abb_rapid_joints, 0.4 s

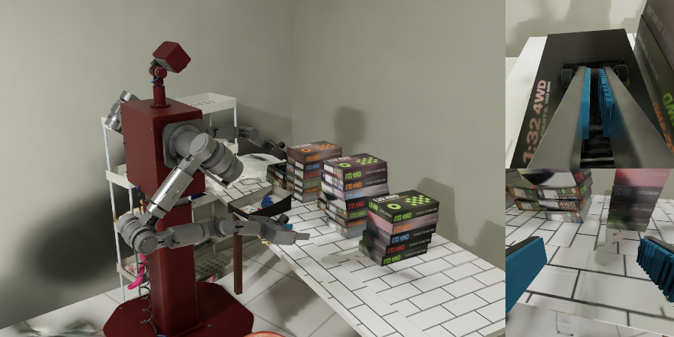R joints 47 -93 80 123 -34 -13 -154, 288 -385 135, 94 1 -35, 1 -100 1, 74. L joints -143 -110 -118 31 -152 24 12, 753 212 135, 82 -10 -56, -16 -98 -6, 7. Camera -668 -1443 879, 55 76 -34, 81 -59 0
T_ROB_R: MoveAbsJ [47.3,-93.0,80.4,122.8,-33.9,-12.6,-153.8], vmax, fine, tool0;
T_ROB_R: g_MoveTo 74.0;
T_ROB_L: MoveAbsJ [-142.9,-109.8,-118.3,30.8,-152.0,24.2,12.4], vmax, fine, tool0;
T_ROB_L: g_MoveTo 6.9;

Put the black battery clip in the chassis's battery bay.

T_ROB_R: MoveAbsJ [47.4,-93.5,80.2,122.5,-34.2,-12.5,-154.0], vmax, fine, tool0;
T_ROB_L: MoveAbsJ [-143.0,-109.3,-118.4,29.2,-152.7,23.0,13.1], vmax, fine, tool0;
T_ROB_L: g_MoveTo 2.4;
